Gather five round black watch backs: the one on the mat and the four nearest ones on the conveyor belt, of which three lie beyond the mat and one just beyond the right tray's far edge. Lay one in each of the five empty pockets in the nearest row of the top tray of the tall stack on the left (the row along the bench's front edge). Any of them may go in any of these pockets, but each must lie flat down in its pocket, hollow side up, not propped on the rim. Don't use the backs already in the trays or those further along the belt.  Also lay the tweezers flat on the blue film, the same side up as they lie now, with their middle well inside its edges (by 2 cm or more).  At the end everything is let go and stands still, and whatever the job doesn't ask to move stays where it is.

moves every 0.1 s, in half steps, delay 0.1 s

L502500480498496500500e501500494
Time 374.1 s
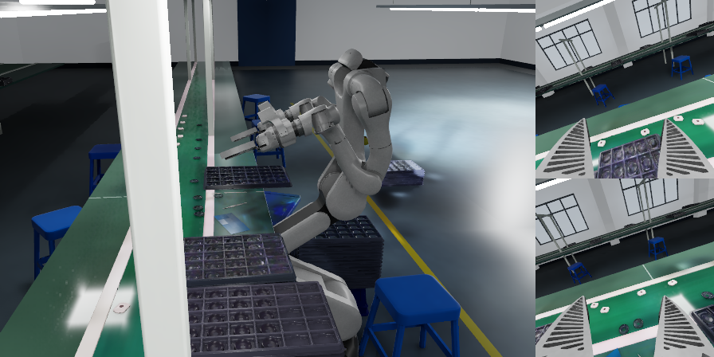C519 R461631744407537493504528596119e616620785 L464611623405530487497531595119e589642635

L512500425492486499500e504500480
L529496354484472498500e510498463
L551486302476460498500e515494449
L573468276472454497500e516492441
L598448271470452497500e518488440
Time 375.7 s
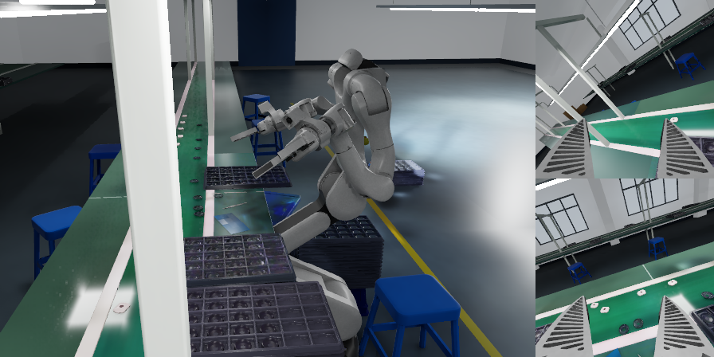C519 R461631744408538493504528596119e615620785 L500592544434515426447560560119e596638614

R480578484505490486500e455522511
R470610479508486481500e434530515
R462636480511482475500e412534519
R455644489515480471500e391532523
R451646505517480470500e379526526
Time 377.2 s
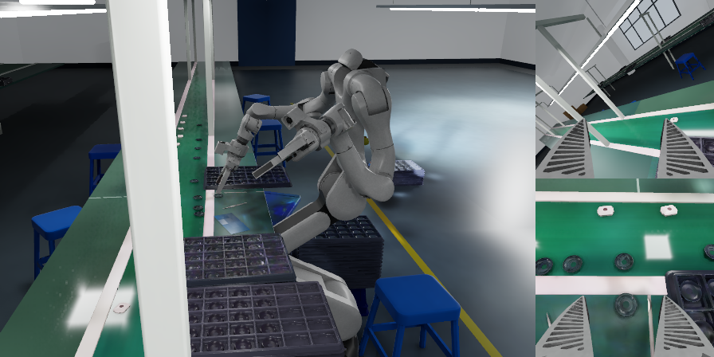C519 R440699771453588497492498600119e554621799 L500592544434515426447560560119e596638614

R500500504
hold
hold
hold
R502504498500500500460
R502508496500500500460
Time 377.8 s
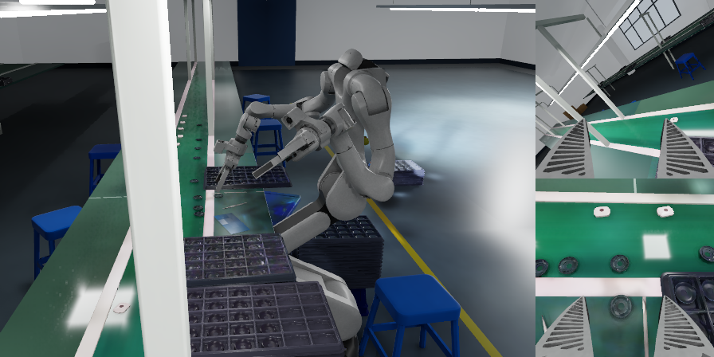C519 R439698773454589498492498600099e552620800 L500592544434515426447560560119e596638614

R505510494500500500461
R503508492500500500485e501486514
R501508492500500500494e500484516
R494496501
R494498499
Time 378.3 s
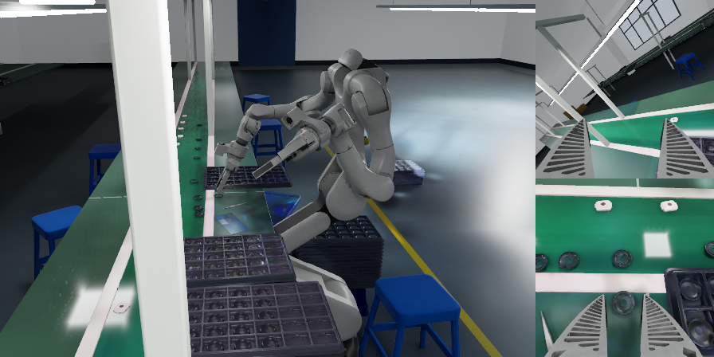C519 R440701772454589498491498600059e553619801 L500592544434515426447560560119e596638614

R496502498
R496506498
R496508500
R496508498e501492508
R496506498e499492508
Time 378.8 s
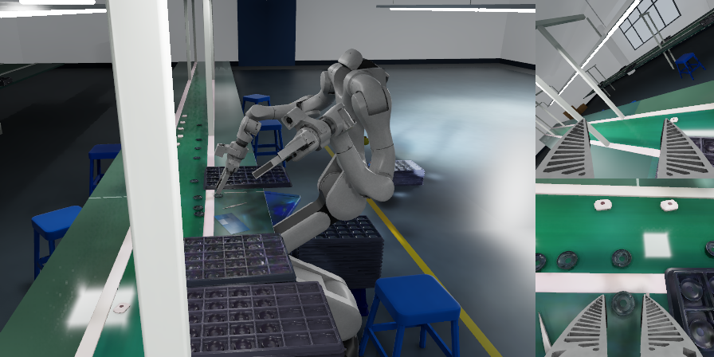C519 R440703771454589498491498600059e553619801 L500592544434515426447560560119e596638614

R494502503
R494504499
R496508502
R496504500
R496504500
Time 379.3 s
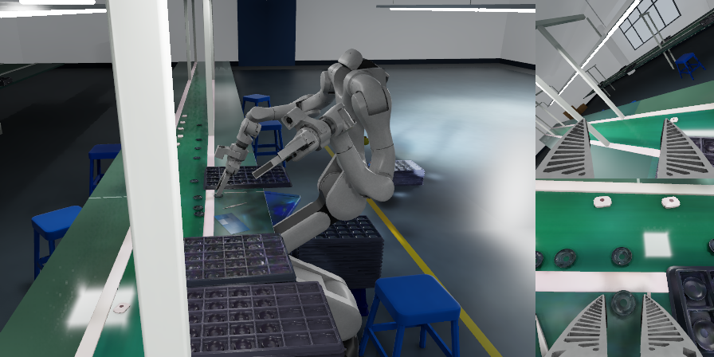C519 R440705772454589498491498600059e553618802 L500592544434515426447560560119e596638614

R496506498
R496508498
R496506500
R494502499
hold
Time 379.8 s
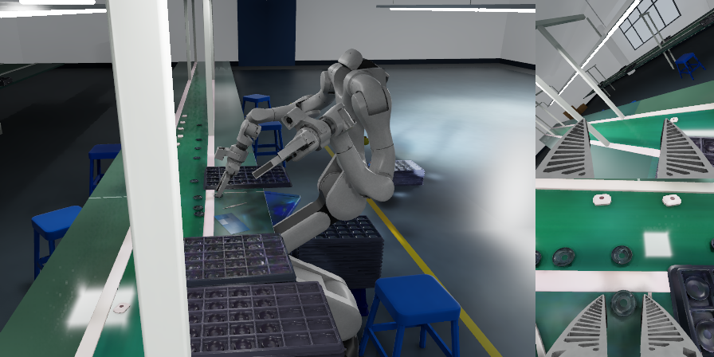C519 R440706771454589498491498600059e553618801 L500592544434515426447560560119e596638614

hold
R496500500
hold
hold
R498502500
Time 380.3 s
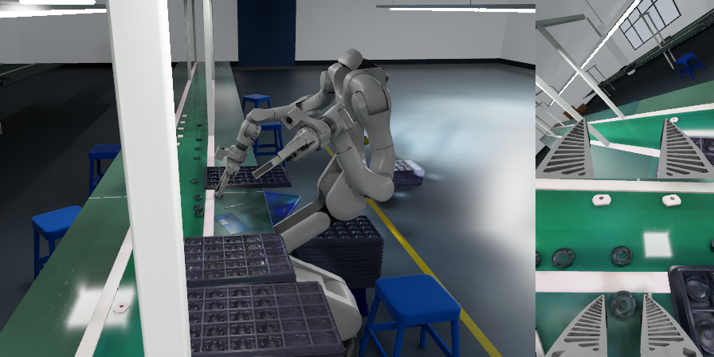C519 R440706771454589498491498600059e553619801 L500592544434515426447560560119e596638614

hold
R500502500
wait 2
R502504500
R502504500
R502504500
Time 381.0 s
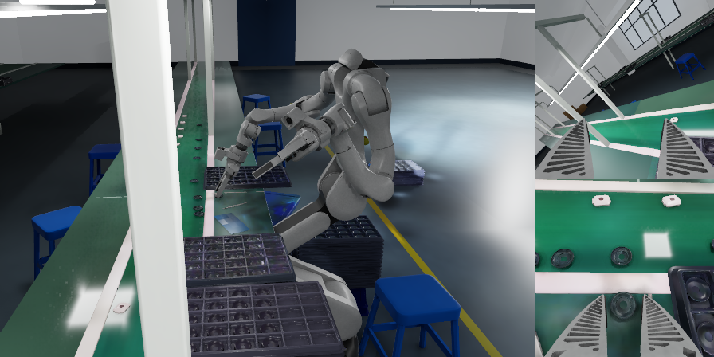C519 R439707771454589498491498600059e553619801 L500592544434515426447560560119e596638614

R502504500
R502504500
hold
R500504500
hold
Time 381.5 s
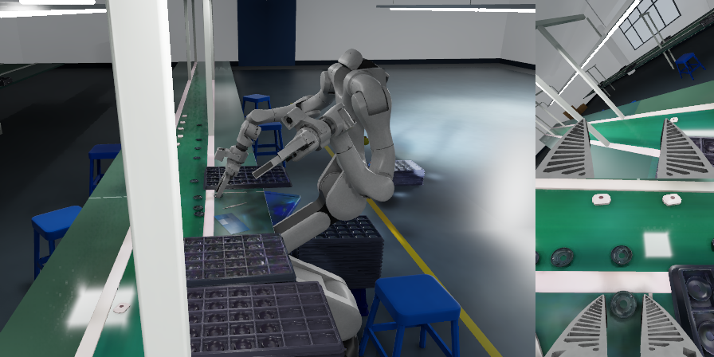C519 R440707771454589498491498600059e553619801 L500592544434515426447560560119e596638614

hold
R498500500
hold
R498502500
hold
R498502500
hold
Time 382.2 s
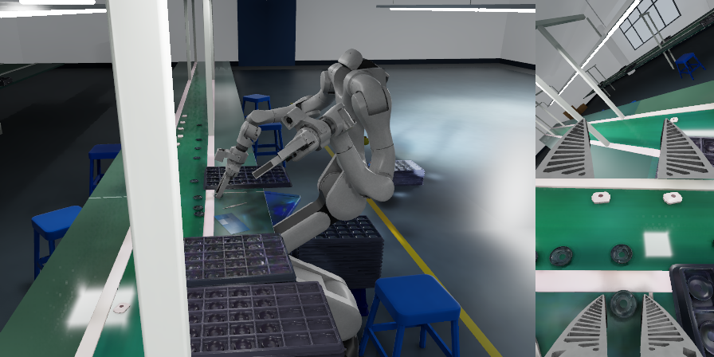C519 R440708771454589498491498600059e553619801 L500592544434515426447560560119e596638614

hold
R500502500
hold
R500500500
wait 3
R500500500500500500477
R500500500500500500477
R500500504500500500489
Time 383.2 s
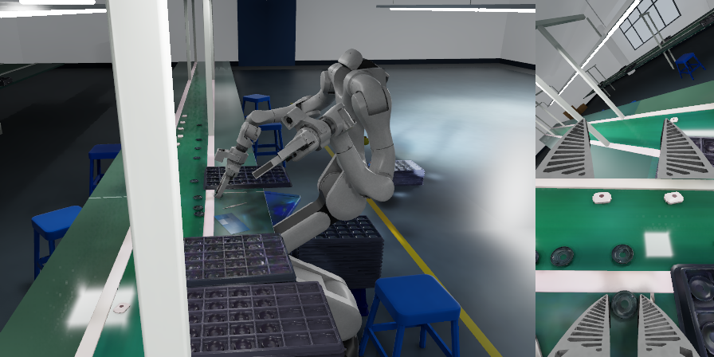C519 R440708771454589497491498600044e553619801 L500592544434515426447560560119e596638614

R500500504502500500495
R500488504502500500495
R500474504502500500495
R505452486500496500505
R510440477500492500500
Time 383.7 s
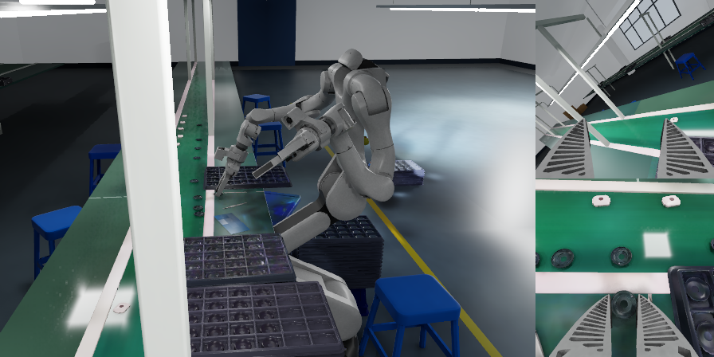C519 R439705771454589498491498600042e553618801 L500592544434515426447560560119e596638614

R525438448500484500500
R538438423500476498500
R543440412500472498500e488470521
R535434413500472502500e481462524
R519456452502482502500
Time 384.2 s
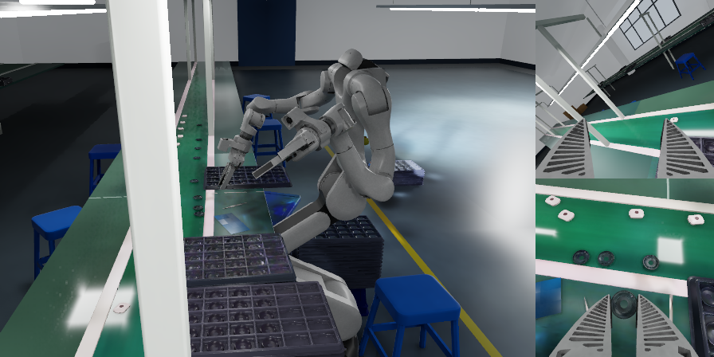C519 R448689752456589488472499596042e551614805 L500592544434515426447560560119e596638614

R503482486502494502500
R502496498
R504500498
R504500498
R504500498
R504500498
hold
R501502492498500498500e496502496
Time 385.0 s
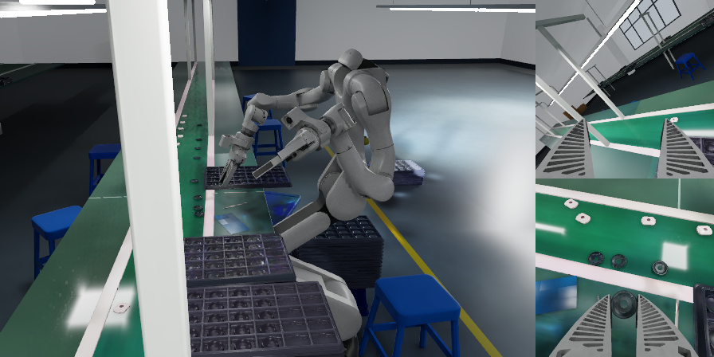C519 R449686750455588488470498595042e550612806 L500592544434515426447560560119e596638614

R499508468494496497500e491510489
R497514435490492499500e484520478
R496516399484488498500e475530467
R496514363480484496500e465534454
R496506329476480498500e452536443
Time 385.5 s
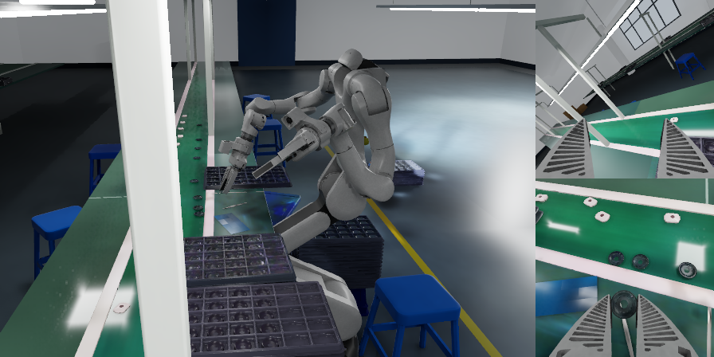C519 R451691734460589477463507593042e547616801 L500592544434515426447560560119e596638614

R499492299474472499500e443534432
R511480276474466501500e436528421
R524464263478460504500e427520412
R541452257479456504500e419508405
R559444261483450506500e416494399
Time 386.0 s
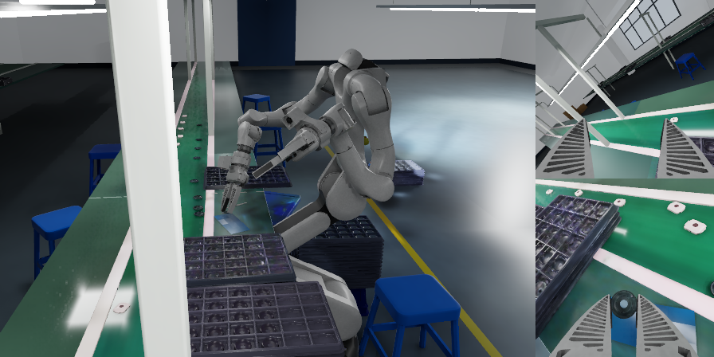C519 R460691681474583450438525574042e533622783 L500592544434515426447560560119e596638614

R573442278489446511500e418482397
R589446302494444516500e422470399
R597458335500442518500e427458404
R594470367504444521500e433450409
R585484400508446521500e441444413
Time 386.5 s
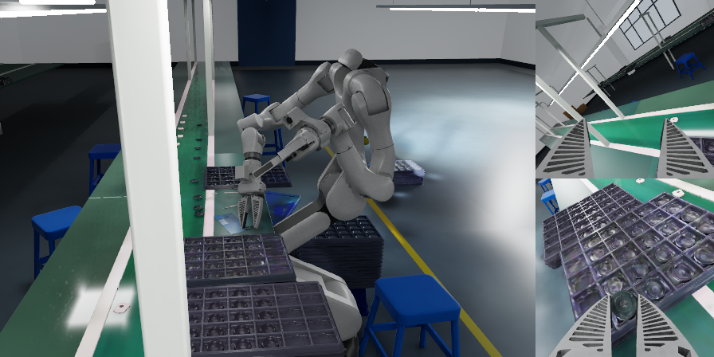C519 R488684633496580440409522534042e515618760 L500592544434515426447560560119e596638614

R571496431512452521500e450442422
R552506459514458524500e459444431
R534510477514464524500e468448444
R519512490512470519500e474454455
R507508495511478515500e481464466
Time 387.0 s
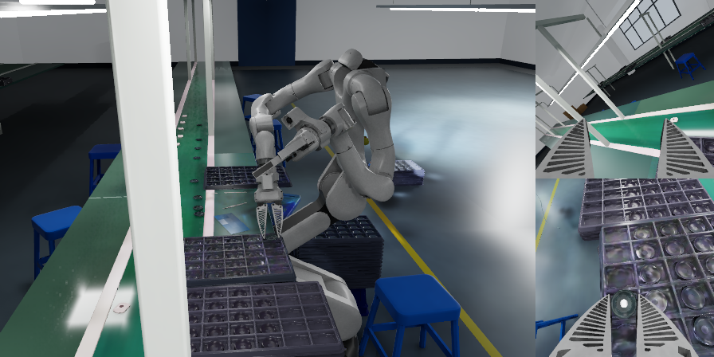C519 R506688623504587450400504498042e505606744 L500592544434515426447560560119e596638614

R498504496505488511500e490478479
R496500498501496506500e495490491
R494498499
R496498496
R498498498
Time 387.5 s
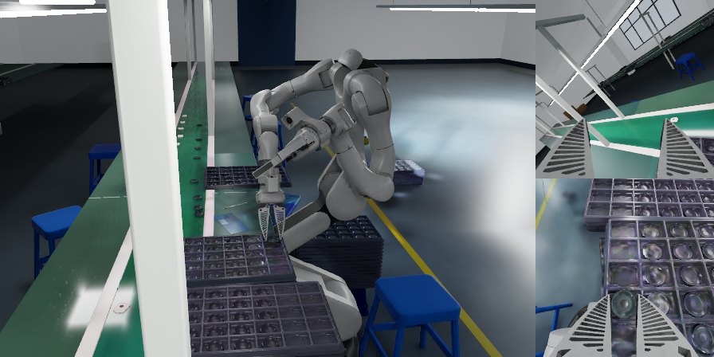C519 R507689623503589454400498490042e503602740 L500592544434515426447560560119e596638614

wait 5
R500504500
R502508500
R502510502
R500512502
R500510502e494490499
R500510500e494490499
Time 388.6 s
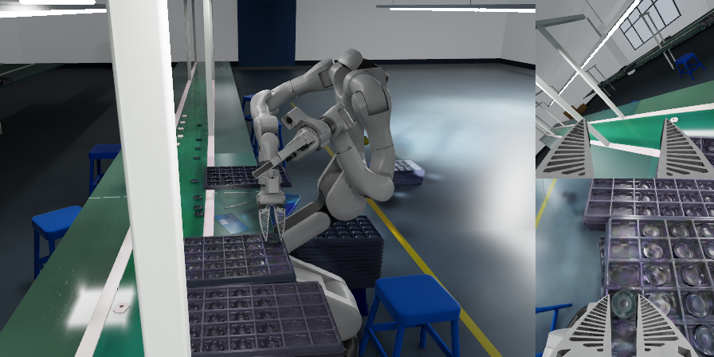C519 R508691623503589454401498490042e503602740 L500592544434515426447560560119e596638614

R492504497
R494508497
R496510500
R498510500
R500510500
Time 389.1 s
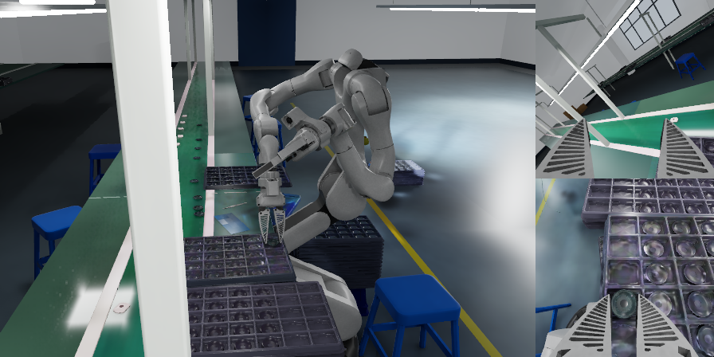C519 R507693623502589454400498490042e503601740 L500592544434515426447560560119e596638614

R500512500
R502510500
R502506500
hold
hold
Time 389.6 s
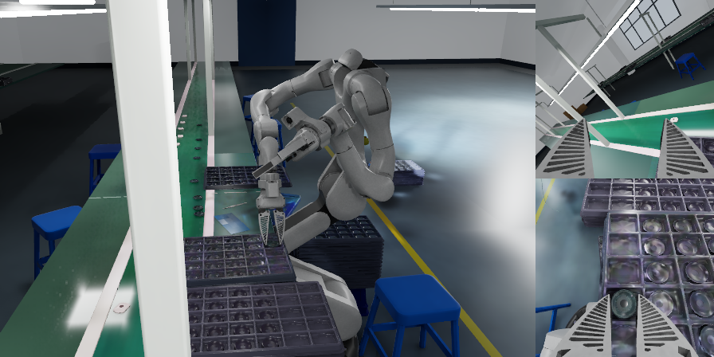C519 R507694623502589454400498490042e503602740 L500592544434515426447560560119e596638614

hold
hold
R502500498500500500514
R500500498500500500506
R500498500
hold
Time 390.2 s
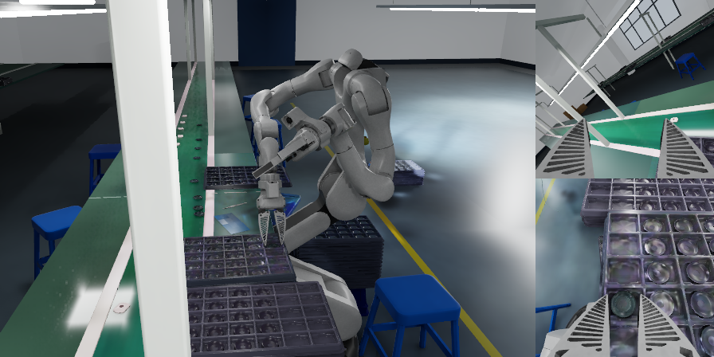C519 R507694623503589454400498490048e503602740 L500592544434515426447560560119e596638614

R500484500
R500468500
R493448511500502500513
R484438522500506500513
R466436553500516502508
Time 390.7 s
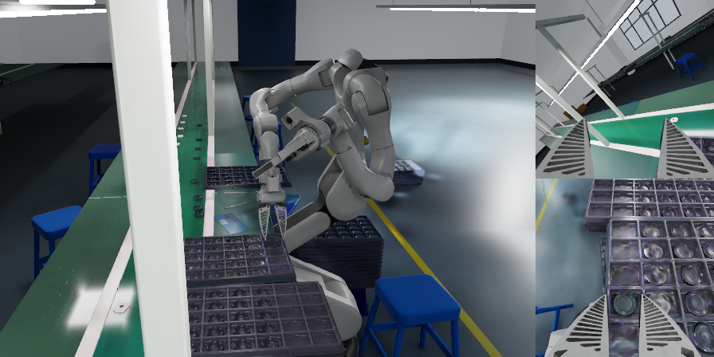C519 R507688624503588453400499492055e502600742 L500592544434515426447560560119e596638614

R456436580500524502500e482472575
R452442594502528502500e483466587
R443436589500530504500
R443432587498528504500
R446436591500528504500
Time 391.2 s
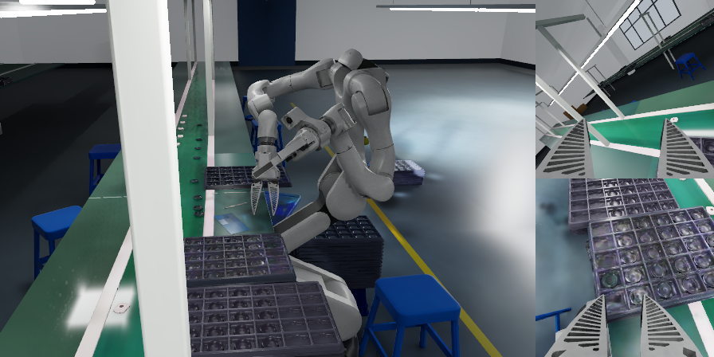C519 R497672642492588454401498513059e499594759 L500592544434515426447560560119e596638614

R447434589500528504500e501444587
R445432587498530504500e505436587
R458456552500518504500
R480482520500506504500
R498496504
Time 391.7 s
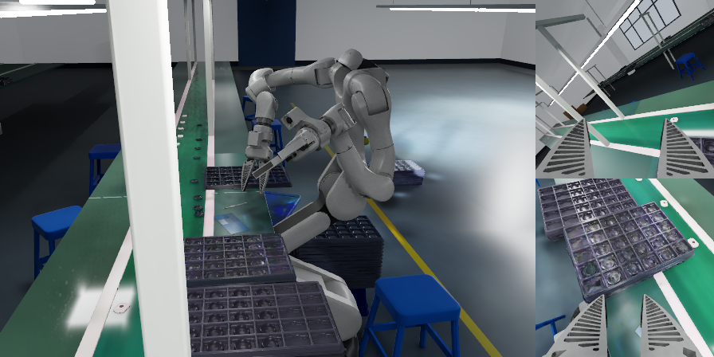C519 R487659660481588456406496533059e500585776 L500592544434515426447560560119e596638614

hold
hold
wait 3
R490502501500504500500e500500500
R463508504498514496500e504504504
R428520515495530491500e509510513
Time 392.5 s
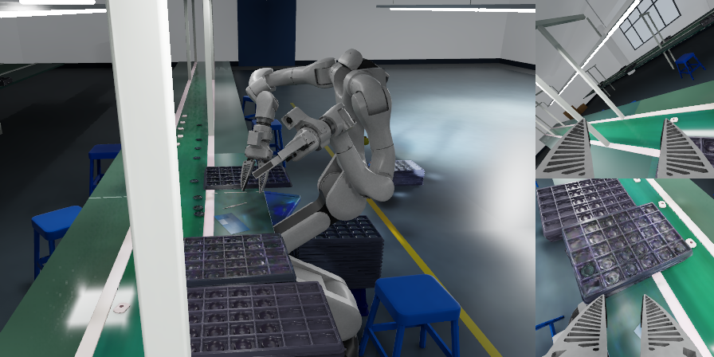C519 R485659660480588456406496535059e500585777 L500592544434515426447560560119e596638614

R394532531493546487500e516518522
R362548556492558483500e521524526
R332562589492568483500e527526531
R314574630491578485500e531528535
R307586675493584489500e534528538
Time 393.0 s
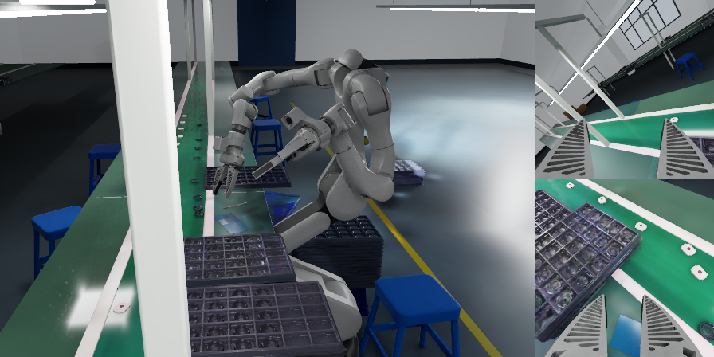C519 R450669674470587462432508573059e505589783 L500592544434515426447560560119e596638614

R312596724497588492500e538528540
R331598770500588496500e540526538
R408560675500552498500e526516525
R430558696504552500500e526514523
R420564773506570503500e533516528
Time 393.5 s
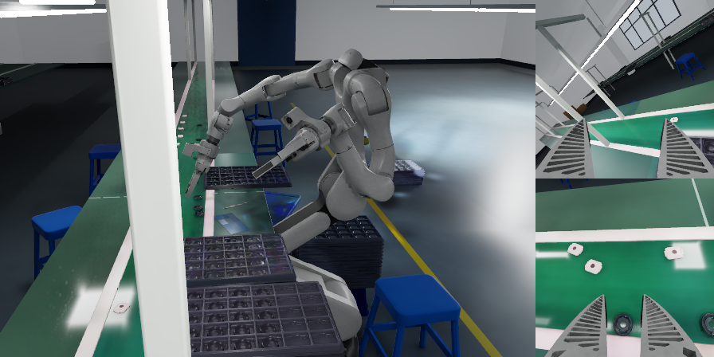C519 R411689726455588486490511599059e513594791 L500592544434515426447560560119e596638614

R450548710506550503500e526512521
R474540710508546503500e524510521
R481536765512556505500e528510523
R499532807515562508500e534510526
R520518753513550507500e530508523
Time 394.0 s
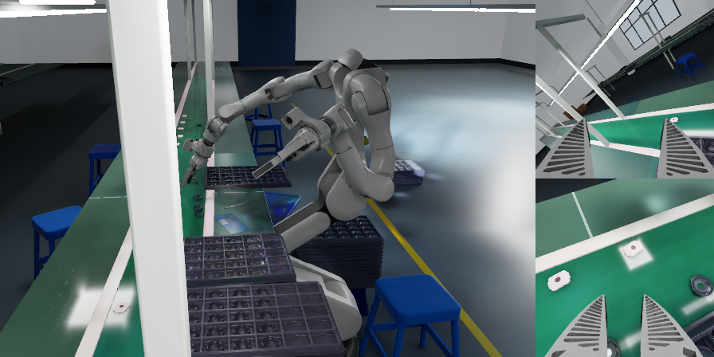C519 R399699790452586517538503592059e519597797 L500592544434515426447560560119e596638614

R526508694512536505500e522506516
R520502617508522503500e513502509
R509502547502510502500e506502505
R505504509
R504504500
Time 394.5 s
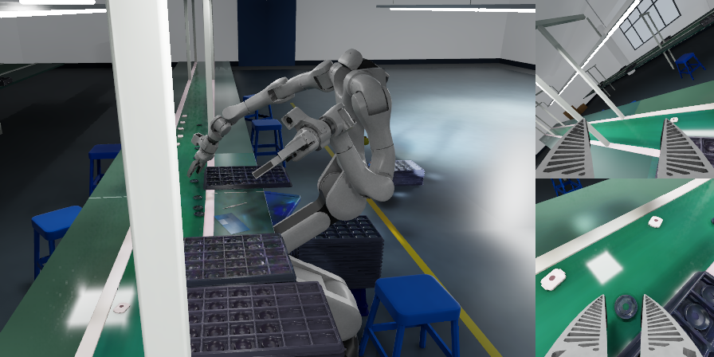C519 R403700824454582534558498582059e523598800 L500592544434515426447560560119e596638614

R500502498
R500502496
R500502496
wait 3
R500504502
R498506504
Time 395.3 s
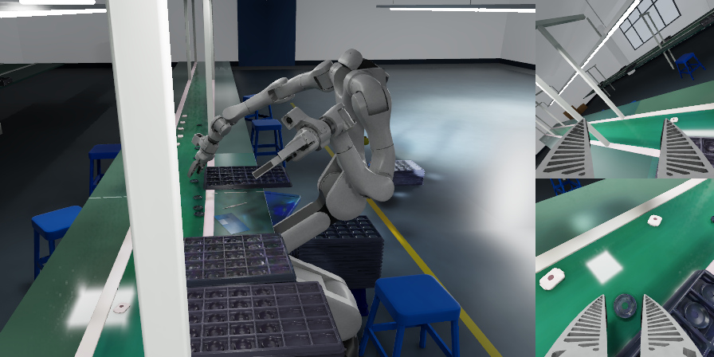C519 R403701824454582534558499581059e523598800 L500592544434515426447560560119e596638614

R499508506
R500510504
R502512502
R504512502
R506512503
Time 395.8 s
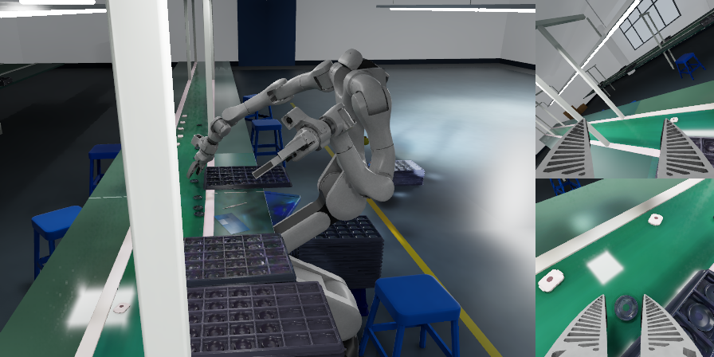C519 R402702824454582533559500581059e522599798 L500592544434515426447560560119e596638614

R506514505
R504514504
R504512504
R504510504
R504510504
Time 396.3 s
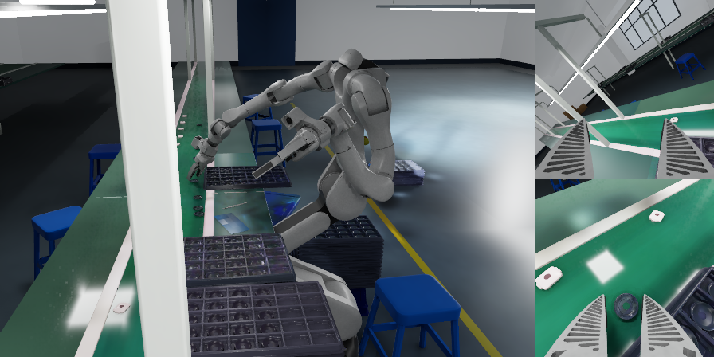C519 R402705824454582533558500581059e522600797 L500592544434515426447560560119e596638614

R504512504
R504512504
R504512504
R504512504
R504510504
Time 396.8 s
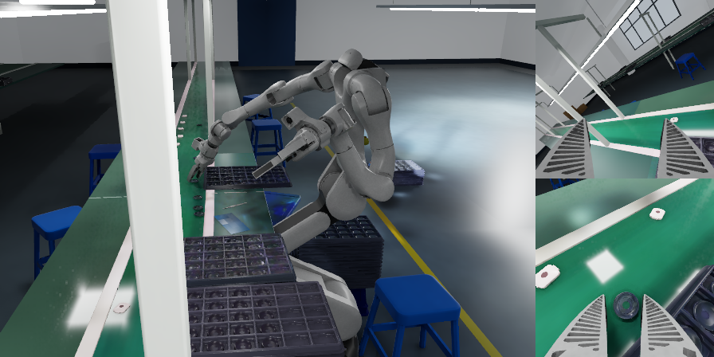C519 R403707824454582533559500581059e522601796 L500592544434515426447560560119e596638614

R504506504
R501504506
R501504506
R504504504
R502504502
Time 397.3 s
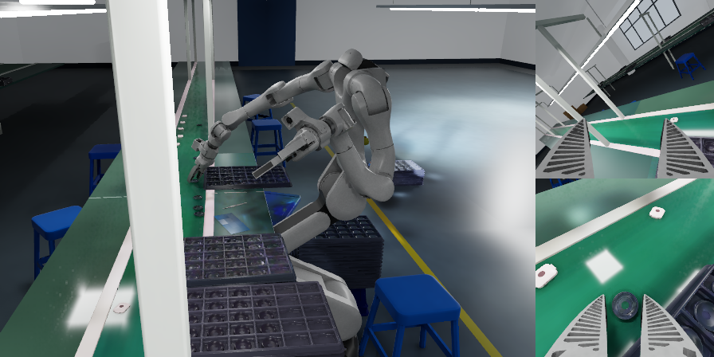C519 R403708825454582534558499581059e521602796 L500592544434515426447560560119e596638614

R502504500
hold
hold
R500502500
R500504500
hold
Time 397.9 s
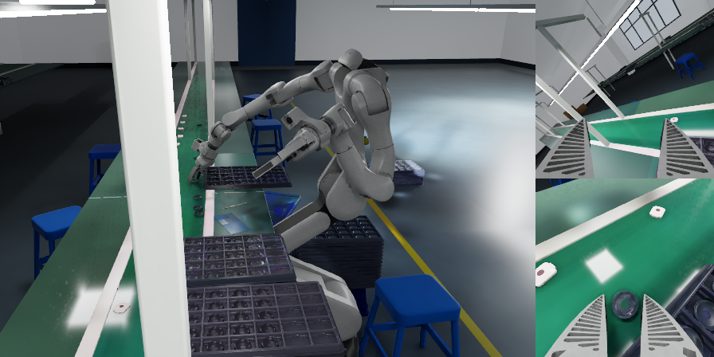C519 R403708825454582534558499581059e522602796 L500592544434515426447560560119e596638614

hold
R500502502
hold
R500500500
R500500500
hold
